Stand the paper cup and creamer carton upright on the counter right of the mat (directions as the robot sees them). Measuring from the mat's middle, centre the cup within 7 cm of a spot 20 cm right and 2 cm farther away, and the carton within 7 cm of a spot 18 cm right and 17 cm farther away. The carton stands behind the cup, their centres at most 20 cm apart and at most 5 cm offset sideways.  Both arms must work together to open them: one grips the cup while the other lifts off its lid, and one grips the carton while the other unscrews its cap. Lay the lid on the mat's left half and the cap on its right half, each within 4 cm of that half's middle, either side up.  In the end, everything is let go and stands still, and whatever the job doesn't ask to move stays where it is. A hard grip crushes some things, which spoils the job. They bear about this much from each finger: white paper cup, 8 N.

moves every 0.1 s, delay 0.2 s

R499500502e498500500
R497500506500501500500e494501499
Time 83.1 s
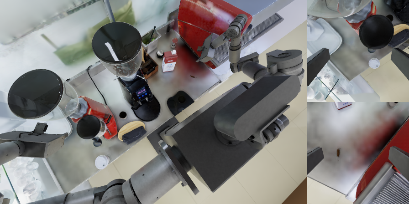C575 R585703392482595525525480595080e644693364 L406634251487596525598516491080e380618192

R491498511500502501500e486502499
R486497517501502502500e478503499
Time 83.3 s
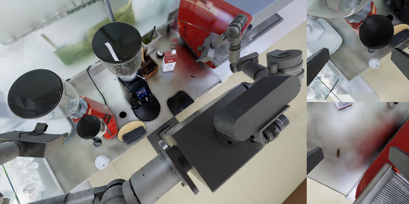C575 R584702392482595525525480595080e643693364 L406634251487596525598516491080e380618192

R481496521501502502500e471503498
R478496521500503502500e464502498
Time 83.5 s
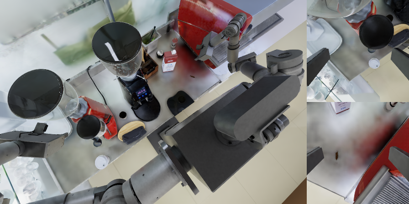C575 R581701395481595526526479594080e639694364 L406634251487596525598516491080e380618192

R476496523499503502500e459500497
R473497521e454498496
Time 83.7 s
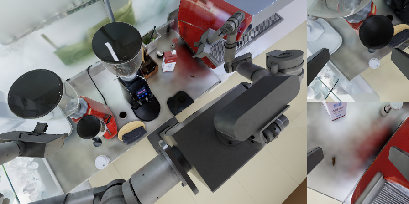C575 R577700400480594527528479594080e633694364 L406634251487596525598516491080e380618192

R472499518497500500500e450496494
R471501515496500498500e447493492
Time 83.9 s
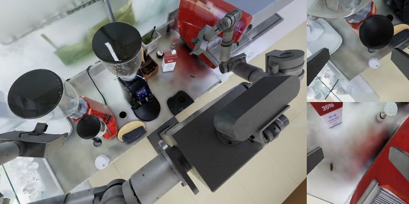C575 R572699405479594528530479593080e624694363 L406634251487596525598516491080e380618192

R470502510496498497500e447490490
R468503504495496496500e446487487
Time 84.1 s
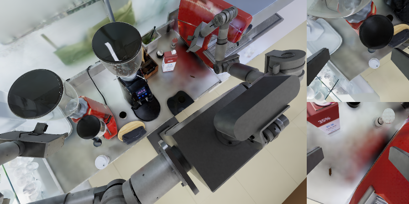C575 R566698410480594526529480593080e613693361 L406634251487596525598516491080e380618192

R468505497493495495500e446484484
R469506491493493494500e449482483
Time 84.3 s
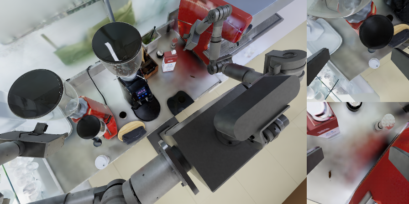C575 R560699412483596524527481594080e602690359 L406634251487596525598516491080e380618192

R470506486493491492500e452480481
R471504482492489491500e455478480
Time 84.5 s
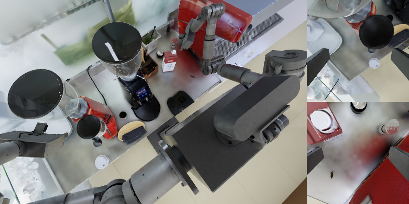C575 R554699412486597519522484596080e591687355 L406634251487596525598516491080e380618192

R473503479493488491500e459478479
R475502476494488491500e464479478
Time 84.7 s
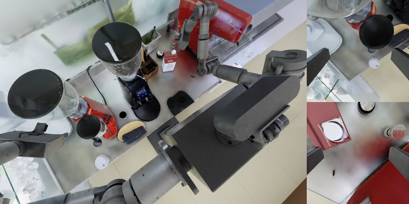C575 R548700409492599514514487598080e581682351 L406634251487596525598516491080e380618192

R478501475494488491500e469480478
R483499477495489491500e474482481
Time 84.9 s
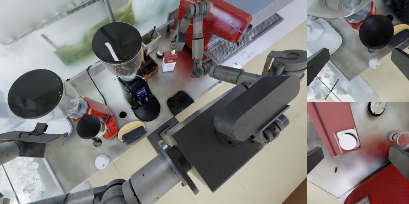C575 R543701405498600509504491599080e573678347 L406634251487596525598516491080e380618192

R485499479496489492500e479484482
R489499483497491494500e484487485
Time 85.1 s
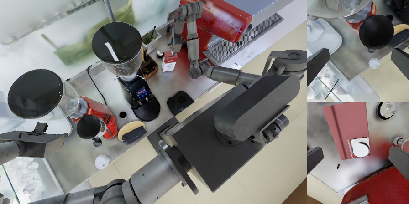C575 R539700400504600506495494600080e567674342 L406634251487596525598516491080e380618192

R493499487497494495500e489491489
R496501492498496497500e494495494
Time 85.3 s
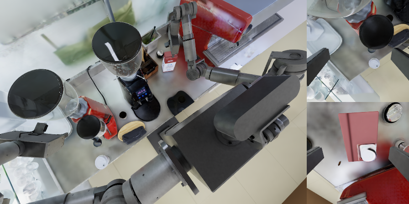C575 R536700396509600504487497599080e562670339 L406634251487596525598516491080e380618192

R499502496e499499498
R502503499
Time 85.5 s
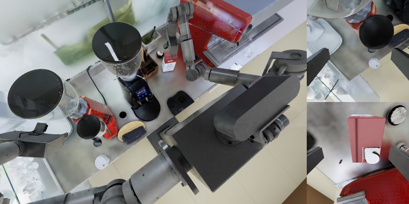C575 R535699394511599503483499598080e560668337 L406634251487596525598516491080e380618192

R503503500
R503503499
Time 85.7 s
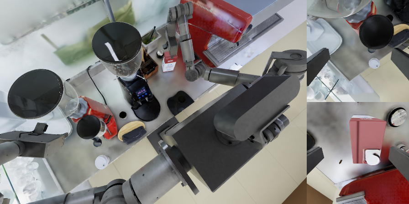C575 R534699393511599503482499598080e560668336 L406634251487596525598516491080e380618192

R503503499
R503503500
R502502500
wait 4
R499511507 L509507492499504494500
R497522513 L518514483498508487500
R499527511 L526522472497511479500
R501528508e518517512 L533528464496514473500
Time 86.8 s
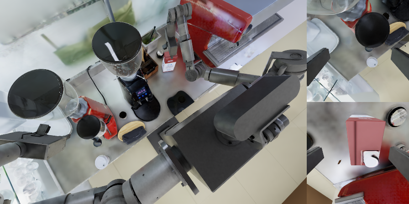C575 R534702395512599504481499598080e560669337 L409636249494597524599509486080e381621189

R503528503e521521512 L535531461495515471500
R510529504 L535531461494515471500
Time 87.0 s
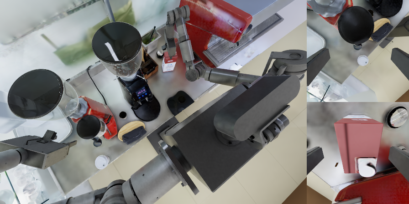C575 R533708397511599503481499598080e562671338 L416641243514597521597492475080e382626181

R507526501 L537532461495516471500
R504522500 L539534463496516470500
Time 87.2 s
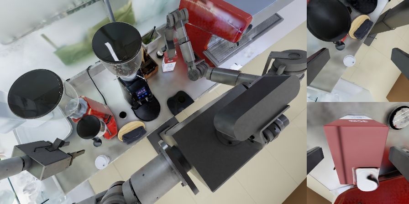C575 R534714398511599503481499598080e566675340 L424647235537592516588471463080e385633170

R502512499500499499462e513510508 L542537467498515472500
R502504499500499499462e513508512 L545539471501515474500
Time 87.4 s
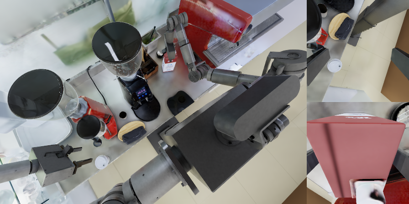C575 R535719399512599503481499598080e568677339 L433653228558581508574453452080e390638159

R504501503500500499481 L548542479506514479500
R502500502500500500485 L550543487510512482500
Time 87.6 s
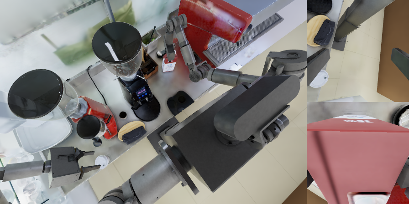C575 R534720398511599503481499598060e570679340 L442661222573568501556440442080e395641150

R501500501500500500486 L550543497514509486500
R501501500500500500487e508503509 L549543505518506489500
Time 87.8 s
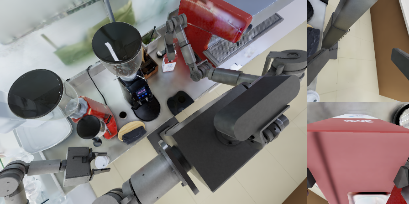C575 R534720398512599503481499598057e571679342 L453669219583556498540439432080e399642144

R502494499500500500487e509503511 L549541510521504492500
R506487500 L549541515523503494500
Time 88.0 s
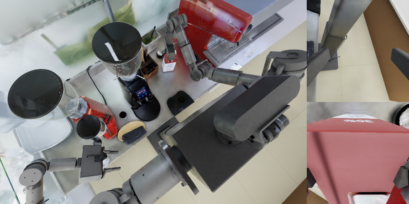C575 R534720398511599503481499598056e572680342 L463679221587549501531446422080e401642141

R503486498 L547539514521503494500
R501485499 L548537512520503492500
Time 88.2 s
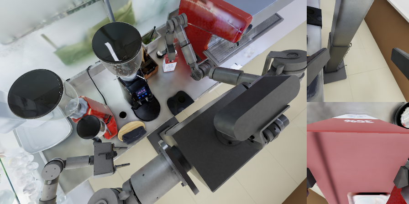C575 R536720398512599503481500598056e573680344 L473688225589545507527461412080e402644141

R500492499 L536526508514502494500
R499498500 L524517506508501496500
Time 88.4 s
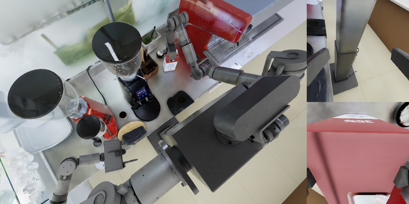C575 R536717397512599502481500598056e573680345 L482696229591540513524476406080e403649142

Re506502507 L512508503504501498500
Re506502507 L504501500
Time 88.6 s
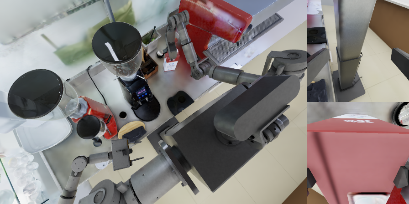C575 R537715397512599503481500598056e573679345 L489701231592536515522484404080e404653144

L501500500
Le503502497
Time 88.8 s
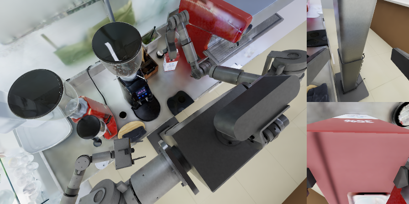C575 R536715397512599503481500598056e574680346 L490702232593534516521487403080e404655144

hold
hold
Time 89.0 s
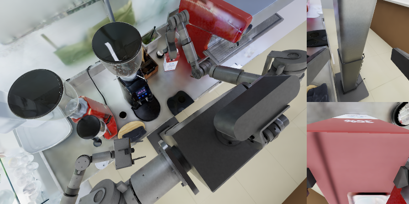C575 R537715397512599503481500598056e574680346 L491702232593534516521487403080e404655144

hold
hold
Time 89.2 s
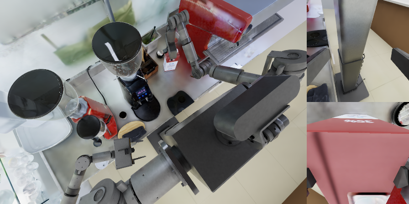C575 R537715397512599503481500598056e574680346 L491702232593534516522487403080e404655144

hold
hold
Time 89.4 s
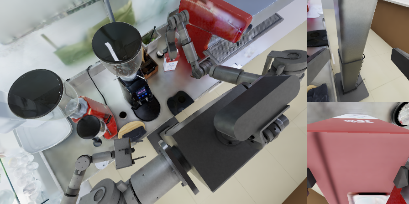C575 R537715397512599503481500598056e574680347 L491702232593534516522487403080e404655144

hold
hold
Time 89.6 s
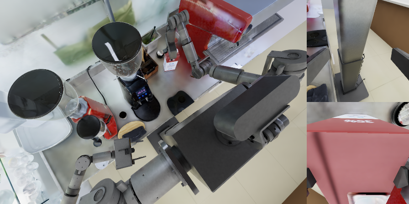C575 R537715397512599503481500598056e574680347 L491702232593534516522487403080e405655144

R513500491500488500490 L509502511503497500500
R525500482500475500490 L518505522505495499500
R539503474501465500490 L528506530507493498500
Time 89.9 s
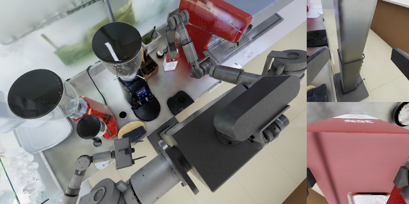C575 R537715397512599503476500597056e576681346 L491703233592534517523487403080e405656144

R549505467501457499490 L534507539509491497500
R548507471501461499490 L540506541509491496500
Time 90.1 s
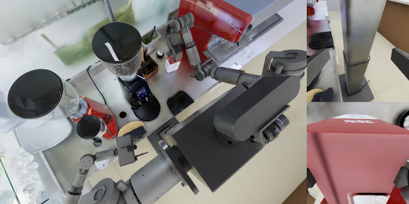C575 R543714392510599506454499589056e582687345 L495704239591534523527492404080e406660146

R541509475500467499490 L540507539508491496500e530545513
R525515487500482499490 L541506541510490496500
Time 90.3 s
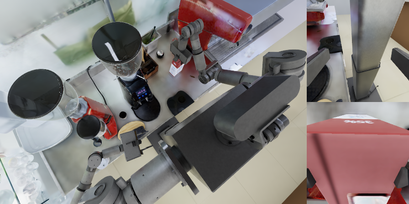C575 R553715385508599509428499569056e592694344 L501706248590531532534498406080e411669148

R511521497501496499490e512512481 L541506540509491496500
R503514498500499500525e501507483 L540507540509491496500
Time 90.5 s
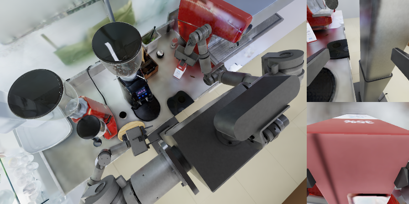C575 R561717381506599511415499552056e600699342 L509708258587527541541505409080e417678151

R500505496499500500525 L540506541509491496500
R500501498500500500510 L540506542509491496500e552539517
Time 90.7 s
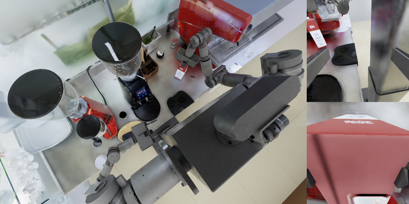C575 R562721381506599512414499550063e603701340 L516710267584522550549510413080e423686155

L539506543509490496500e556536517
R500486500506500504500 L537506544507490496500
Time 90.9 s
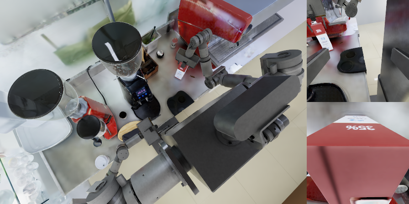C575 R562721380506599512413499550080e603701338 L523712276581517557555515418080e432694159

R499471501511500509500 L536506546506492496500
R500466503512513512500e490500487 L532506546505492496500
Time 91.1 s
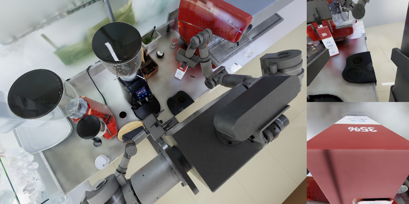C575 R562720380504599514413497550080e603701338 L530714286576511564562520424080e443701163

R501465505511526513500e480497483 L529506547503492496500
R499480504502536511500 L525506544502493496500
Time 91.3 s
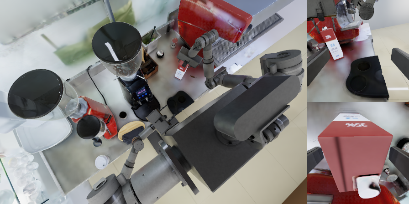C575 R562713381498597523416486553080e602702337 L536716296572507570567521429080e452706169

R499494506494544509500 L522505541502494496500
R498497505492545508500 L519505542501495497500
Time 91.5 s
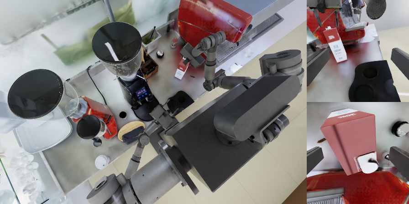C575 R563707382495596529433476570080e598701334 L541718306567504574572521434080e460709175

R499497505492545508500 L517505543499495497500e533506532
R499497505492546509500e466480493 L515504544498495496500e533504533
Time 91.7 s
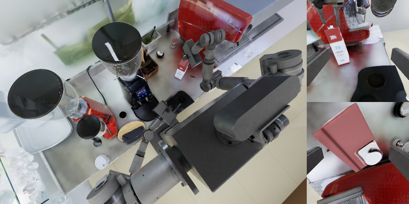C575 R563706384499597525464476590080e592698332 L545720315564502577575520437080e466711182

R498497505492546509500e468479496 L513504544498496496500
R497497505492544509500 L510505545498496496500
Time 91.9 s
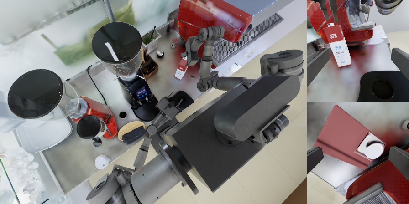C575 R564706385501598519500481598080e585694331 L549722323561501579578517439080e472712189

R498497507492542508500 L508505545497496496500
R498497505494531506500 L508504545496496496500
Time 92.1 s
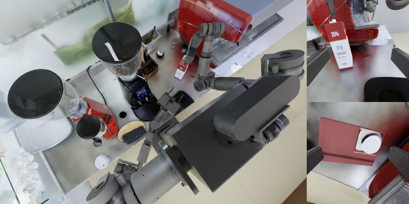C575 R564705387500599513536488593080e579690330 L551724333559501581580514442080e477713196

R498497503496520504500 L509504545496496496500
R499499502498510502500e502499506 L509504545497497496500
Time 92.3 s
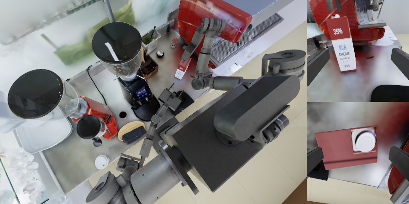C575 R564705388498600507562496578080e574686330 L552725342556502583582510444080e481712204

Re507504506 L509505546497497496500
R503501501 L506503538497496497500
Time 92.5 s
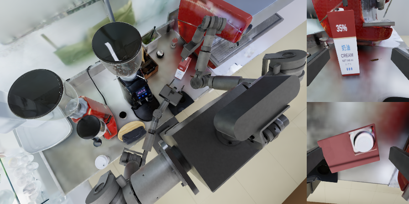C575 R563704389496600505571500570080e573685331 L553727352554503584584506446080e485711213

L506500529497497497500
L504500515
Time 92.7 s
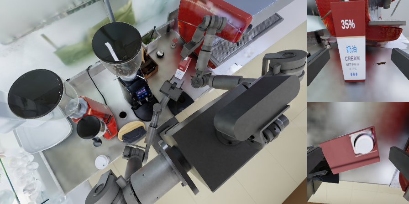C575 R563704389496600505572500569080e574685332 L554729361551504586586502449080e489708221

L501498504
hold
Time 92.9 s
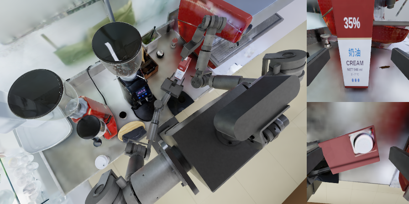C575 R563704389496600505572500569080e574685332 L555729366550504587587499450080e491707225

hold
R502500506498500498500 L504500510500500501500
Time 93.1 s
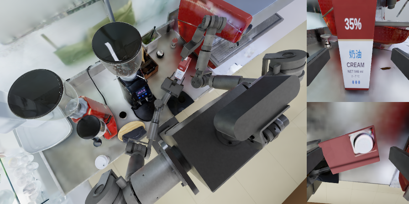C575 R563704389496600505572500569080e574685332 L555729366550504587587499450080e492706226

R503500512496500497500 L509499520499501501500
R502504509497523498494 L512498525498501501500
R501508504499545500494 L512496527498500502500
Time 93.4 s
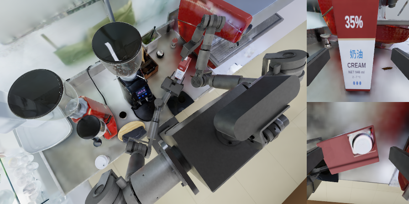C575 R564705391498600503572500570080e574685334 L556730369550505587587500450080e493705229

R497509498500548501487 L511496524498500501494e502485530
R497508497500549501487e492496488 L511496521499501501494e502485527
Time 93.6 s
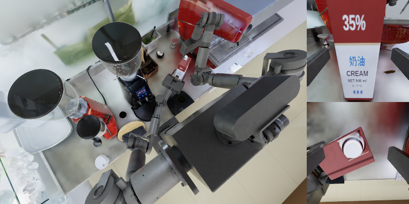C575 R565706393500600502587499548076e572683334 L558730374550507586586500450080e494702235

R497507497499549501487e497499493 L506497512500501501487
R500507499499548500487 L501497504500500500487
